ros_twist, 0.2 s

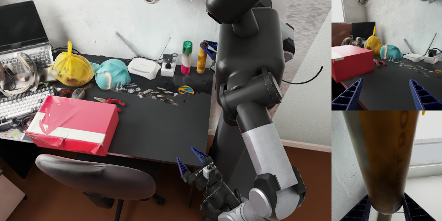R 136 -368 210, 93 -13 35, 14 99 0, 44. L 149 237 160, 72 -67 18, -68 -73 -1, 70. Camera 138 743 1092, 10 -60 -79, -99 -17 0

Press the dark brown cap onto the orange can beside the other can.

right_twist: {linear: {x: -0.005, y: -0.025, z: -0.042}, angular: {x: 0.00, y: 0.00, z: -0.12}}
right_gripper: {position: 0.000}
left_twist: {linear: {x: 0.000, y: 0.000, z: 0.000}, angular: {x: 0.00, y: 0.00, z: 0.00}}
left_gripper: {position: 0.071}
